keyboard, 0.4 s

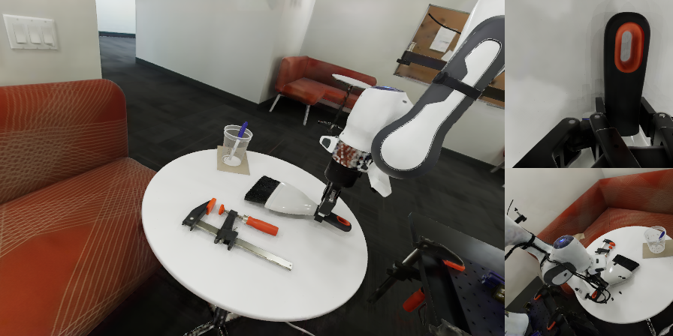R 295 395 502, 0 100 -2, -40 -1 -91, 36. Camera 424, 13 51 85, 97 -25 0

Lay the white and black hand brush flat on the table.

> x35
